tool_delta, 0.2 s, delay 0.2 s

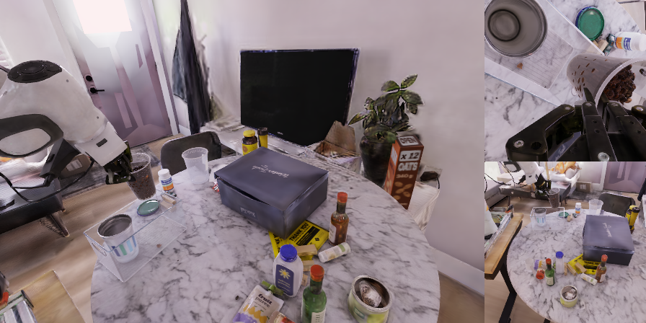R -342 321 568, -1 88 48, -2 -48 88, 9. Camera 579, -4 47 88, 100 9 0

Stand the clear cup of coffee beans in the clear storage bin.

R498497497500499502499
